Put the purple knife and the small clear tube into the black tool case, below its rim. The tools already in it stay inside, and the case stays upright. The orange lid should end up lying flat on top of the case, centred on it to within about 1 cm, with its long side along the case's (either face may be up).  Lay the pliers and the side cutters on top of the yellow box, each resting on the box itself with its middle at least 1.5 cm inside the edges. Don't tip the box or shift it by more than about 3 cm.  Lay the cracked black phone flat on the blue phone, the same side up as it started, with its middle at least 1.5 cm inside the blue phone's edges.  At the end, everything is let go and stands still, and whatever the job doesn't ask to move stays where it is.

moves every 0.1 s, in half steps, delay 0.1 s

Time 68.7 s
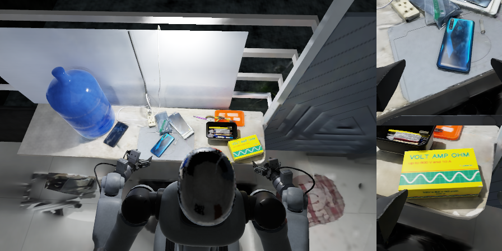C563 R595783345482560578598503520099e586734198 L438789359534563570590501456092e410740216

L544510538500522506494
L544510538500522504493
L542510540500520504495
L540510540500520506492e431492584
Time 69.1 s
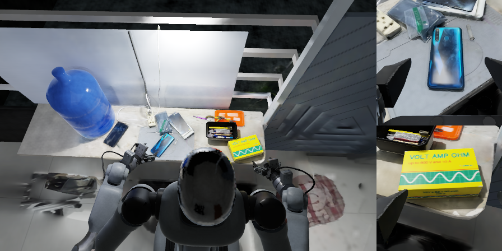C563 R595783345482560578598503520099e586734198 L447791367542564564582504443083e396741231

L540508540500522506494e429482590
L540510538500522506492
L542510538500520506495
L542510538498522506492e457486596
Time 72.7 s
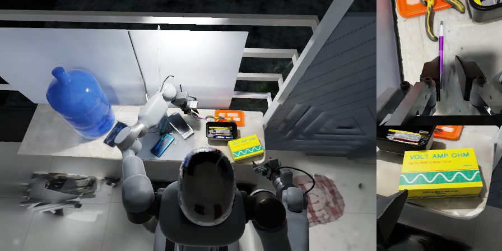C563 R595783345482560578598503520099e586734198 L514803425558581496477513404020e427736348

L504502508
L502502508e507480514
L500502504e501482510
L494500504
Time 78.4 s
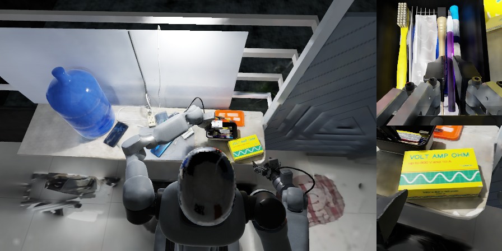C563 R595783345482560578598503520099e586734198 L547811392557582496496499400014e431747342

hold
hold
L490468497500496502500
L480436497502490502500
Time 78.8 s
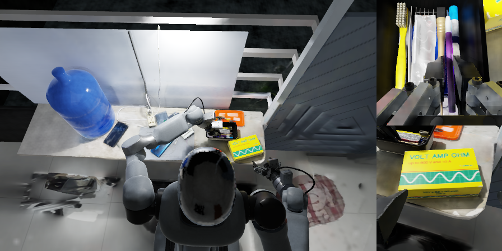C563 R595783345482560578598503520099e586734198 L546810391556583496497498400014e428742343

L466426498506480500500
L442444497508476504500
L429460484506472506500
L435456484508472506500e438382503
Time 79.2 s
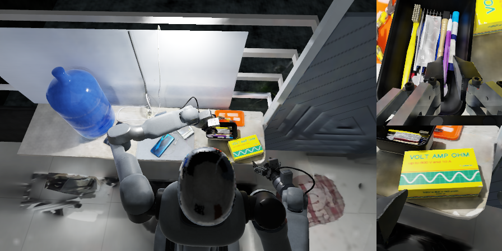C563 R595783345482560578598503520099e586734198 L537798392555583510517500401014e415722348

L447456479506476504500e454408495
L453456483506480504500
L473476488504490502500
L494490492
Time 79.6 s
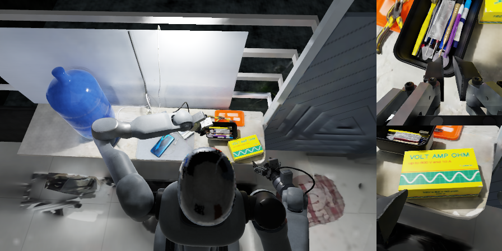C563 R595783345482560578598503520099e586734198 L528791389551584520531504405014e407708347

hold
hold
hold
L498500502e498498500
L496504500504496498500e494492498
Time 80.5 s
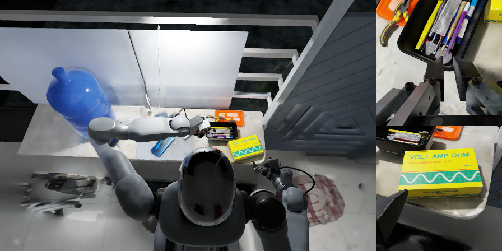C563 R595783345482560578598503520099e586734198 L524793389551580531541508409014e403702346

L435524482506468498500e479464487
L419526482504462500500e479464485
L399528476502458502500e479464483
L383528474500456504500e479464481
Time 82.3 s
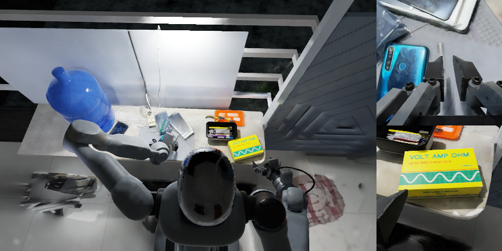C563 R595783345482560578598503520099e586734198 L477807383524582551588504452014e391689335

L495548518496500492500
L492552508
L496546496
L496538498
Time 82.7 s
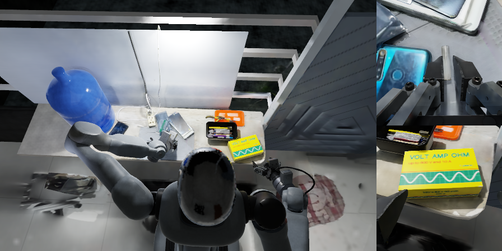C563 R595783345482560578598503520099e586734198 L477816385528582550588500452014e391692335

L498520500500500502485
L498510498498500502485
L500502500498500500491
L500502500500500500491
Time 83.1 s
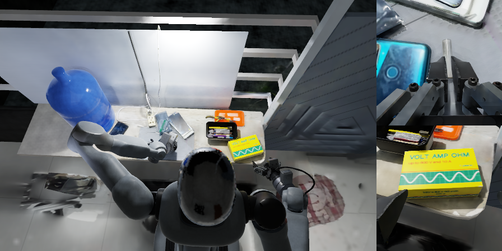C563 R595783345482560578598503520099e586734198 L477818385528582550588500452009e392694336

L498502500500500500491
L504466500
L510432501
L543418510
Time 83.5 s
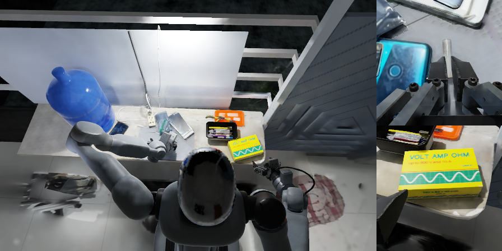C563 R595783345482560578598503520099e586734198 L477812385527583549588500452009e393692337

L569430514
L583436515
L581438516
L575444516
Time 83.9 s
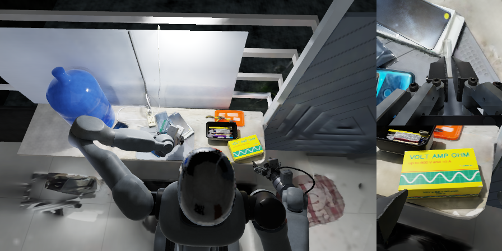C563 R595783345482560578598503520099e586734198 L491800388527583549588500452009e397686341

L569448516
L537470512
L514488507
hold
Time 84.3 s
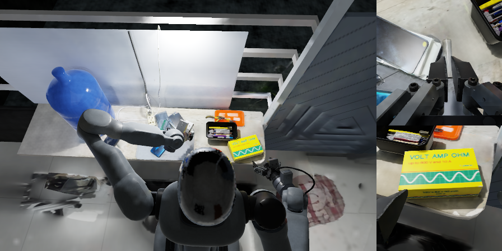C563 R595783345482560578598503520099e586734198 L500793389528582550588500452009e404684346

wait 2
L522504505
L543508510
L557510513
L555512515
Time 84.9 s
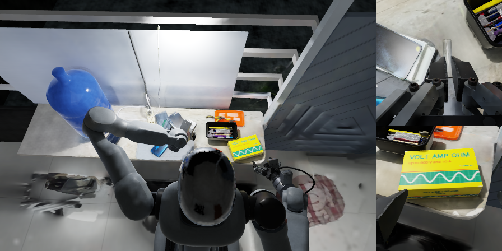C563 R595783345482560578598503520099e586734198 L507794391527583549587500452009e410686350

L555512513
L555510515
L555510515
L555510515
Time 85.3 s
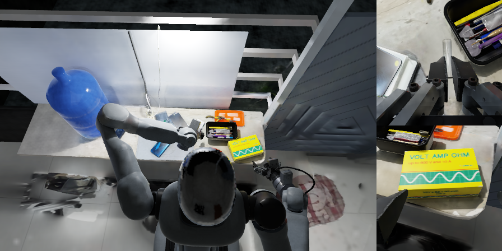C563 R595783345482560578598503520099e586734198 L518797393527583549587500451009e420689356

L555512515
L555512515
L555510515
L555510515
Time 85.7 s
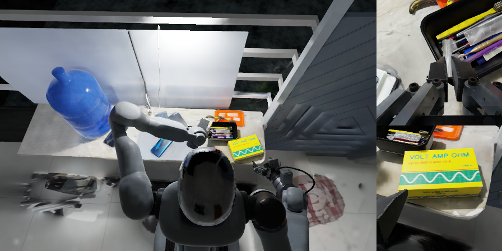C563 R595783345482560578598503520099e586734198 L529799395527583549587500451009e431693360

L555512515
L555512515
L553512515e540544506
L555510515e538550504
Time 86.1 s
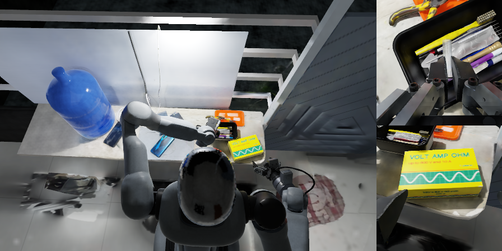C563 R595783345482560578598503520099e586734198 L541801398528582550587500451009e441697362

L547522513
L545528512
L522536509
L506538504e502552494
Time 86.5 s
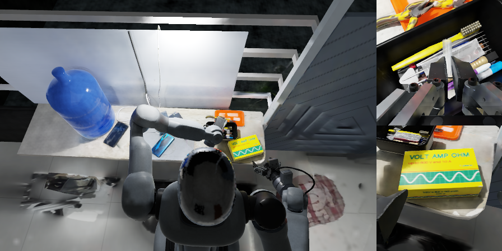C563 R595783345482560578598503520099e586734198 L549806399528582549587500451009e447705362

L496524502500498500514e492542494
L498510498498498500513
L504498502500500500511
hold
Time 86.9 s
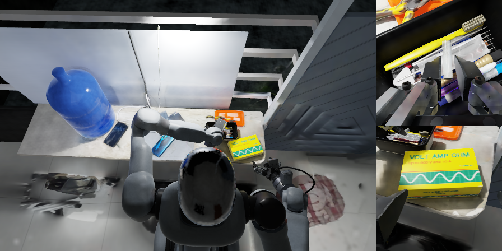C563 R595783345482560578598503520099e586734198 L548809400527583550588500452020e447710362

hold
hold
hold
L488464499500500500514
L474430499500500500514
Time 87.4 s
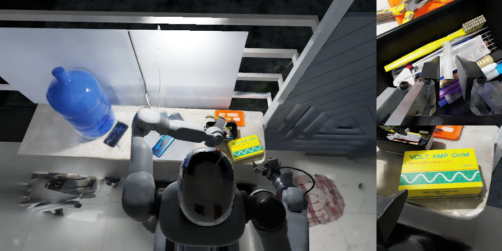C563 R595783345482560578598503520099e586734198 L548808399527583549588500452025e444708361

L450418501504500498540
L430430492504500496538e411472485
L425444488504500496540e409480479
L437446489504500498538
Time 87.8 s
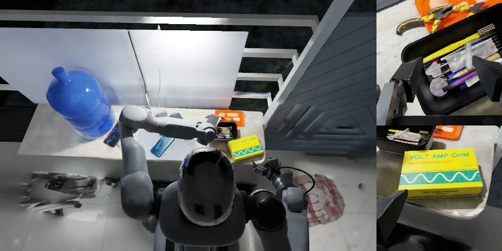C563 R595783345482560578598503520099e586734198 L534793400527581552589500453071e432701360

L468466490502502498527
L492486496500502498514
hold
hold
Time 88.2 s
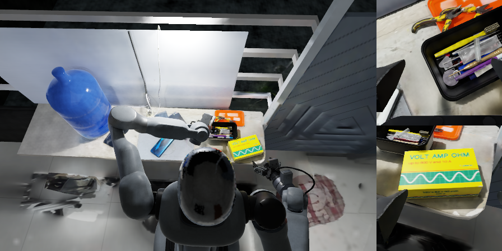C563 R595783345482560578598503520099e586734198 L530789399528581552588499453097e424699357

hold
L476502499
L452504497502500500500
L438506497
L444506491
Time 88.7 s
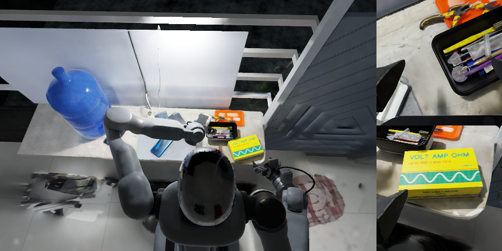C563 R595783345482560578598503520099e586734198 L522790399528580552588500453097e418698354

L444504493502500498500
L442506493
L442506493
L444504495
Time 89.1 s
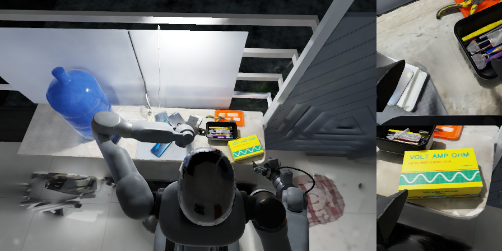C563 R595783345482560578598503520099e586734198 L510791398529580553588499453097e407697348

L442506493502500500500
L442506495
L442506493
L442504495502500500500
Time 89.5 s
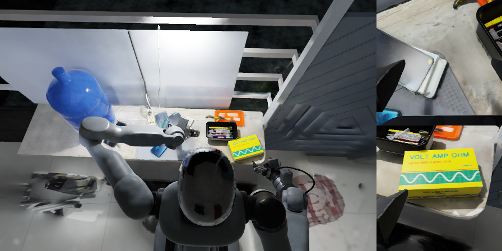C563 R595783345482560578598503520099e586734198 L499792397529579554588500453097e397696341

L442506493
L444506493502500498500
L442504495
L440506495
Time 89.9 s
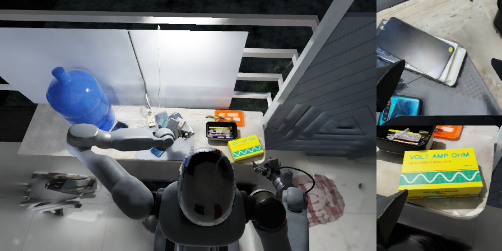C563 R595783345482560578598503520099e586734198 L487793396529578555588500453097e388695331

L442506495
L442506495
L442506495502498500500
L442506497
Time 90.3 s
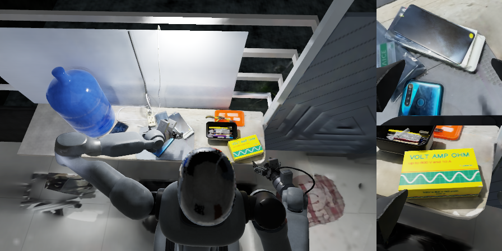C563 R595783345482560578598503520099e586734198 L475794395529577556589500454097e380694321

L442506495
L440504497502500498500
L440506499
L438508497
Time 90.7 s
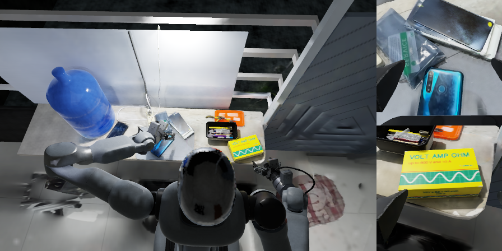C563 R595783345482560578598503520099e586734198 L463795394530577557588500453097e375694310

L440506499
L438506499
L438506499502498500500
L438506499
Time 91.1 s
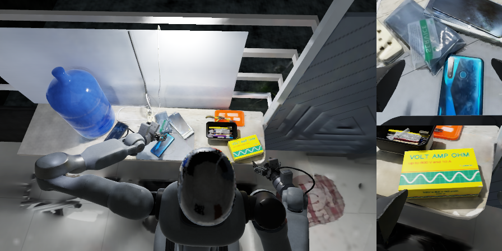C563 R595783345482560578598503520099e586734198 L451796393530576557588500453097e371694299

L438506499
L438504499502498500500
L436506499
L438508499
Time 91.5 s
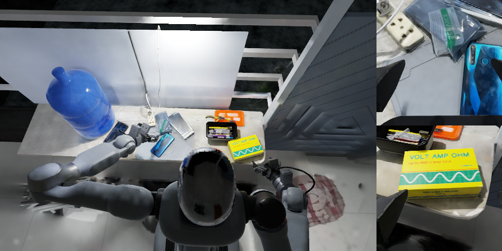C563 R595783345482560578598503520099e586734198 L440797392530576558589500454097e369695288

L438506501502498498500
L436506499
L436506499
L436504501504498500500
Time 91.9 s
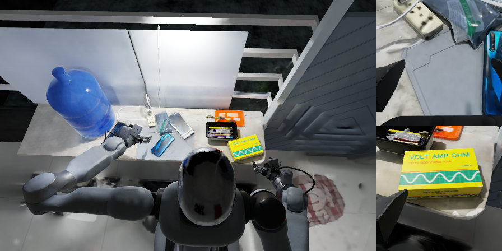C563 R595783345482560578598503520099e586734198 L428799391531575558589499454097e368696280

L436504501
L436506499
L436506499
L436506501
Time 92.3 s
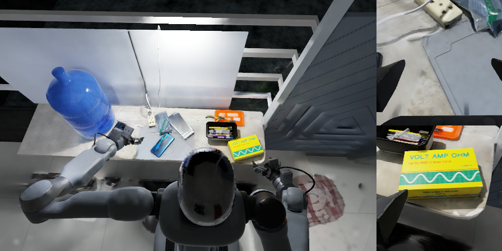C563 R595783345482560578598503520099e586734198 L416800391531574559589499454097e368696274

L436506501502498500500
L436506499
L434508496
L434506496502498500500
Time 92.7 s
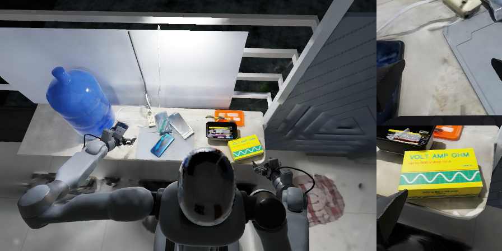C563 R595783345482560578598503520099e586734198 L404801390531574560589499454097e368697270

L434506498
L432508496
L434508496502498500500
L432508496
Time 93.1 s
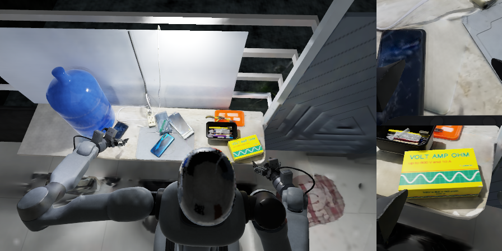C563 R595783345482560578598503520099e586734198 L392801390532572562589500455097e368697269

L456508496
L462506496
L464506496
L458508496502500500500
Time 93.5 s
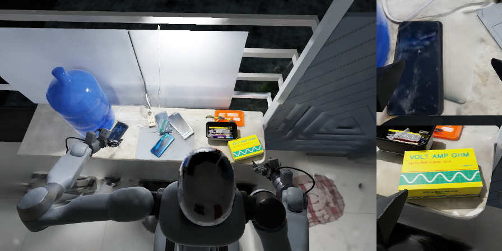C563 R595783345482560578598503520099e586734198 L384802390531572562589500455097e368697269

L474506497
L480506495
L482502499
L480504499
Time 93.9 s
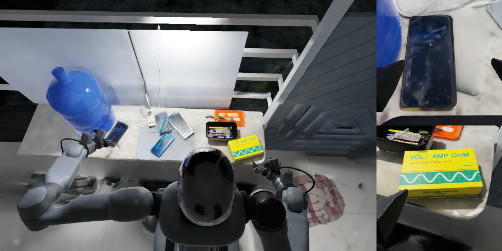C563 R595783345482560578598503520099e586734198 L380803389532571562589500455097e368697269

L484504499
L486504497
L488504497
L488504497
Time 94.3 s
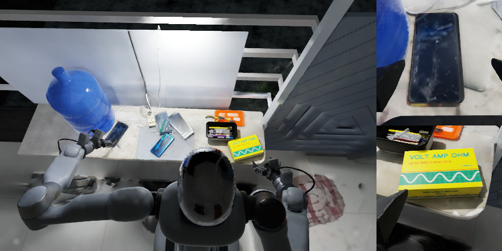C563 R595783345482560578598503520099e586734198 L377803389531571562589500455097e368697270

L488504497
L492502500
L496502498
hold
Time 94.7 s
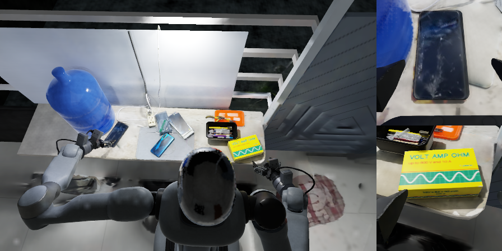C563 R595783345482560578598503520099e586734198 L375803389531572562589500455097e368696271

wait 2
L501518512
L503532524
L501544520
L495548512
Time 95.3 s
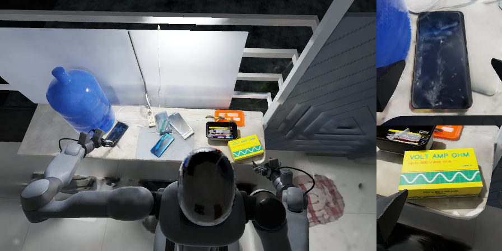C563 R595783345482560578598503520099e586734198 L376808393532571563589500455097e368696278

L494550502
L496548500
L494542496
L494536496
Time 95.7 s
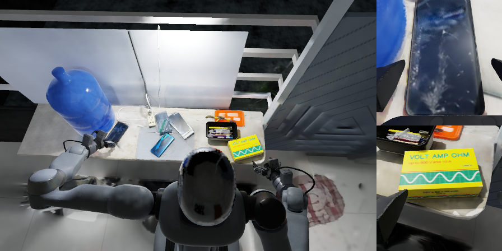C563 R595783345482560578598503520099e586734198 L376817393532571562589500455097e368696287

L494520498500500500471
L496508498500500500471
L498500500500500500479
L500502500500500500483
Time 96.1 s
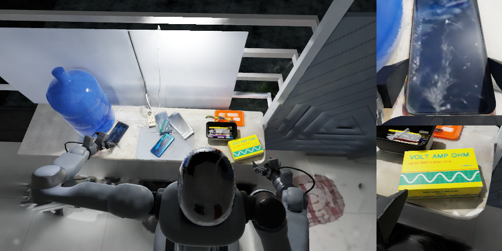C563 R595783345482560578598503520099e586734198 L376819393532571563589500455087e369697288

L500502500500500500483
L500502500500500500482
L518462493
L537424488500504502490
L572404494504506498490
L602410496506508496490
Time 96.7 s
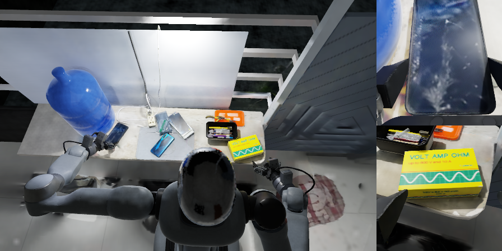C563 R595783345482560578598503520099e586734198 L380809390531573561589501454087e368696276

L609420488504510496490
L601426487502510496490
L562450499504506498490
L526476505
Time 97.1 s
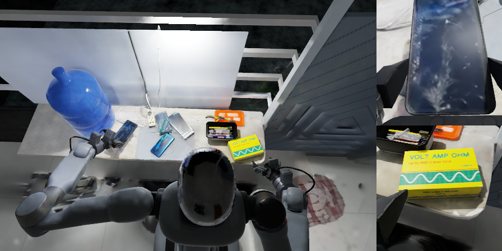C563 R595783345482560578598503520099e586734198 L398797386536572559586499449087e368698264

L502494504
L500494504
L502494504
L502494504
L500496504
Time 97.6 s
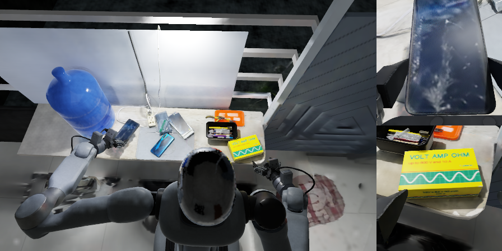C563 R595783345482560578598503520099e586734198 L398797387536572560586500449087e369698263

hold
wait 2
L520504495
L543510490500502500490
L561516481500506498490
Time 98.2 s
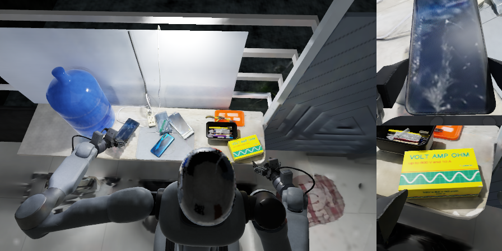C563 R595783345482560578598503520099e586734198 L401797387535571561586501449087e368698263

L561520479
L559518479498504500490
L561518479498506500490
L561516481
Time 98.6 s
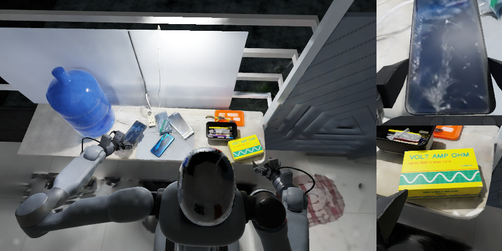C563 R595783345482560578598503520099e586734198 L412800384536571560585501447087e368697265

L561518481500504498490
L561516479
L561518479498504500490
L561518479498506500490
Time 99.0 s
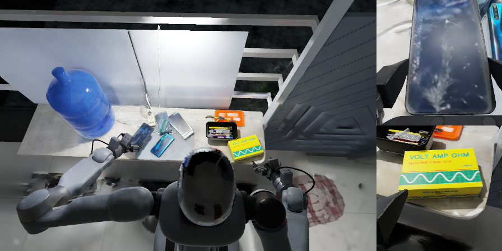C563 R595783345482560578598503520099e586734198 L422803381537571560584502446087e368697268

L563516479500506498490
L557518479
L559518479498504500490
L561516479
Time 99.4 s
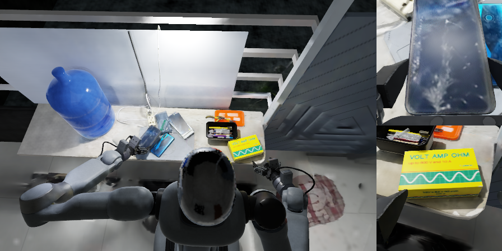C563 R595783345482560578598503520099e586734198 L433806379538571559583503444087e368696274

L559516479500504498490
L559518477500506498490
L557518477
L551524481
